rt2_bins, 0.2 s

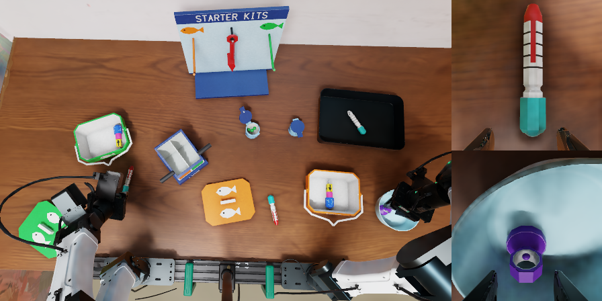R 194 -475 54, -15 10 -98, -57 -82 0, 31. L 214 333 33, 49 -7 -87, -15 -99 -1, 38. Camera 145 6 874, 25 1 -97, 3 -100 0

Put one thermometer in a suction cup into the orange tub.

0 127 129 123 128 128 128 175 130 127 123 128 128 128 154
